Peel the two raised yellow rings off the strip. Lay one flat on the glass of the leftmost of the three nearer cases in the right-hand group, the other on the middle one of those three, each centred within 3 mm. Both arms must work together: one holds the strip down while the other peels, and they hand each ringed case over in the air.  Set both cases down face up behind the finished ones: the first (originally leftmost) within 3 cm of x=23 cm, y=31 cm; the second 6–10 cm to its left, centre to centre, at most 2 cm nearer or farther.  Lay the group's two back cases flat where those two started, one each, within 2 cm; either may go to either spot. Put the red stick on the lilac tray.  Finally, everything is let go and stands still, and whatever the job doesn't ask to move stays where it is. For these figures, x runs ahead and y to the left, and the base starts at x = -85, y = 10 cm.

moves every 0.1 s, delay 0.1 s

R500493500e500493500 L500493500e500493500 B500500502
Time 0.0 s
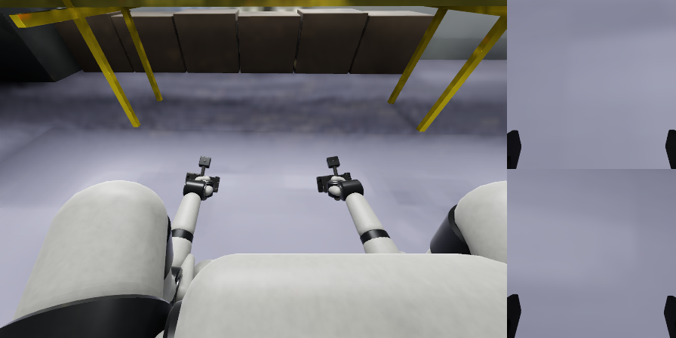C546 R585657383514567573598479501088e573602267 L442656383487567573598522498089e453602266

R500483502e500486501 L500488499e500486500
R499475503e500481501 L500482499e500481500
R499474503e499479501 L501480500e500479500
R500475502e499476501 L500480499e500476500
R500474502e500476501 L499481498e500477500
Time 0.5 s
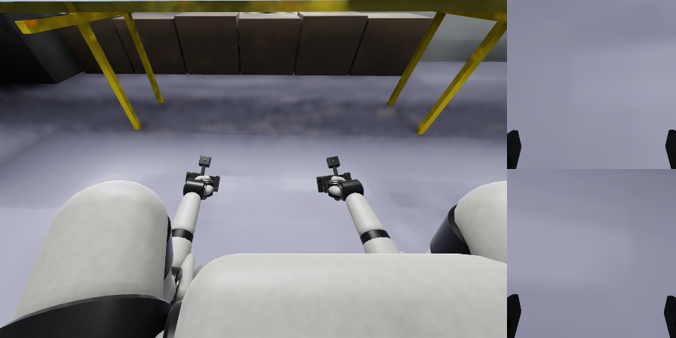C546 R587657381514567573598478500088e576603265 L445656382487566574598521498089e456603265

R499474503e500477501 L499483497e500478500
R500475503e500478501 L499483497e500478500
R500474503e500478501 L499482498e500478500
R500474503e500478501 L499482498e500478500
R499473503e500478501 L499482498e500478500
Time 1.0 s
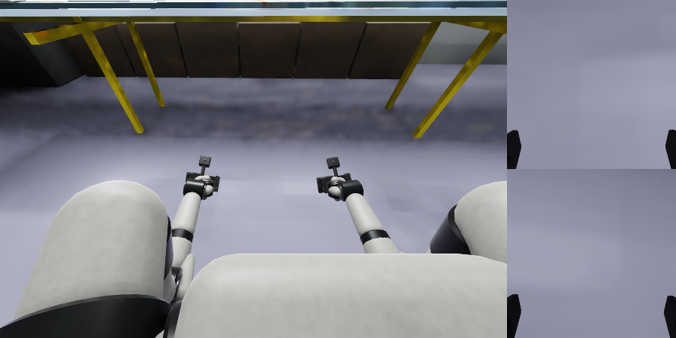C546 R589656385513567573598478502088e580601269 L446654383486566573598521500089e459601266

R499473503e500478501 L499482498e500478500
R500473503e500478501 L499482498e500478500
R500474503e500478501 L499481499e500478500
R500474503e500478501 L499479499e500478500
R499473503e500477501 L499479499e500478500
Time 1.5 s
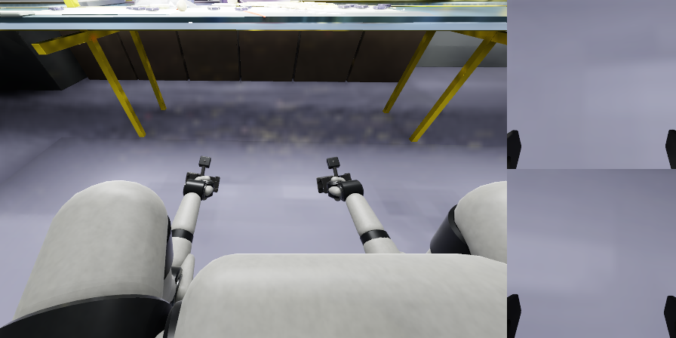C546 R586657383515567572598478500088e574602267 L443656384487567573598521497089e454602268

R499473503e500477501 L500478500e500478500
R500473503e500477501 L500478500e500478500
R500473503e500478501 L500478500e500478500
R500473503e500478501 L500479500e500478500
R499474503e500478501 L500478500e500478500
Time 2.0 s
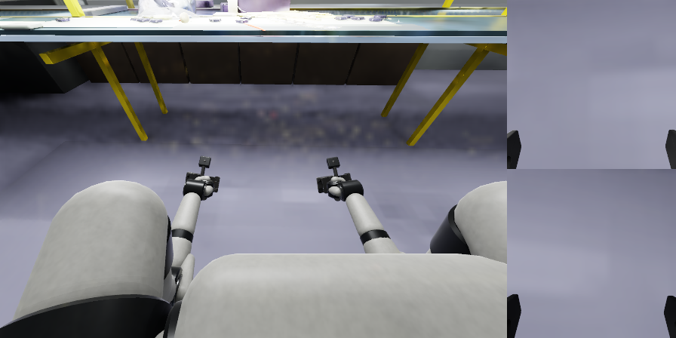C545 R585657385514567573598478501088e574602269 L442656385486567573598521498089e454602268

R499474503e500478501 L500479499e500478500
R500474503e500478501 L500478500e500478500
R500473503e500478501 L500478501e500478500
R499473503e500478501 L500478500e500478500
R499474503e500477501 L500479499e500478500
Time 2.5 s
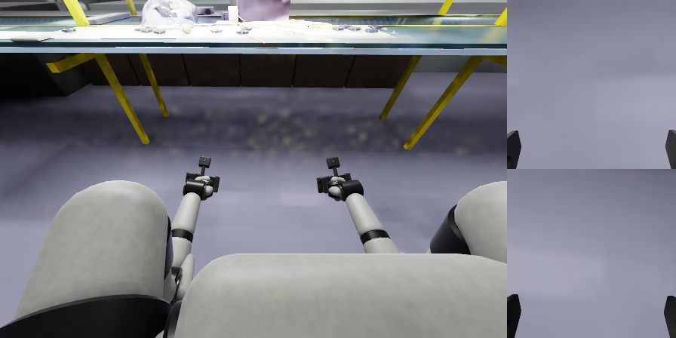C546 R585656383515567572598478500088e573602267 L442655384487567573598521498089e453601268

R500474503e500477501 L500478500e500478500
R499473503e500478501 L500478500e500478500
R499473503e500478501 L500478500e500478500
R500473503e500478501 L500478500e500478500
R500474503e500478501 L500478500e500478500
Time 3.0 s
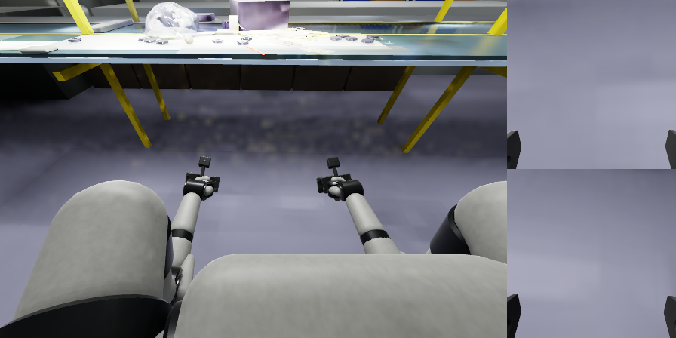C545 R585657384515567572598478500088e573602268 L442656386488567573598521497089e452602269

R499474503e500478501 L500478500e500478500
R499474503e500478501 L500478500e500478500
R500473503e500477501 L500478500e500478500
R500473503e500477501 L500477500e500478500
R500473503e500477501 L500478500e500478500
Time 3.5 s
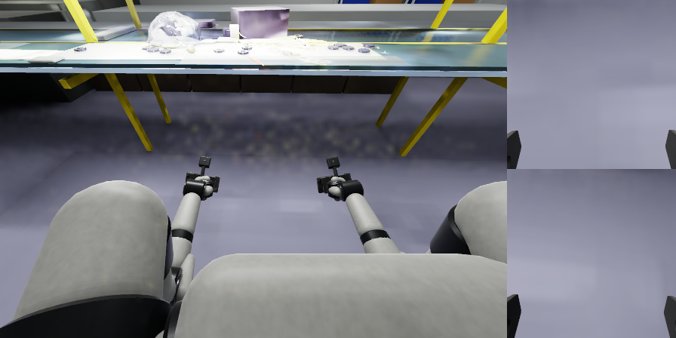C546 R586657384514567573598478501088e576602268 L443656384486567573598521498089e455602267

R499473503e500478501 L500478500e500478500
R499475502e500478501 L500478500e500478500
R500475502e500478501 L500478500e500478500
R500475502e500478501 L500478500e500478500
R499476502e500478500 L500478500e500478500
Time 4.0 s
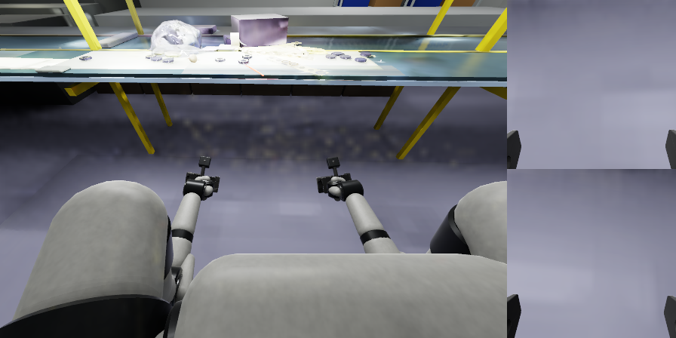C546 R584659385515567573598478500088e572604269 L441658386487567573598521498089e452604269

R499476501e500478500 L500478500e500478500
R500476501e500478500 L500478500e500478500
R500476502e500478500 L500478500e500478500
R499475502e500478501 L500478500e500478500
R499476501e500478500 L500478501e500478500
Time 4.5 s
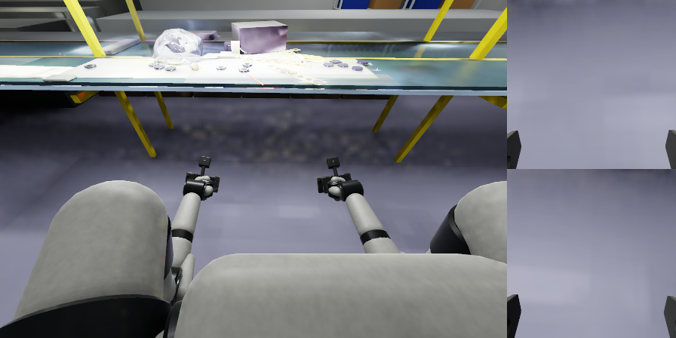C546 R587657386514567573598478501088e577602270 L444656386487567573598522498089e456602269

R500476501e500478500 L501478500e500478500
R500476501e500478500 L500479500e500478500
R499476502e500478500 L500479500e500478500
R499475502e500478501 L500479500e500478500
R499476501e500478500 L500479499e500478500
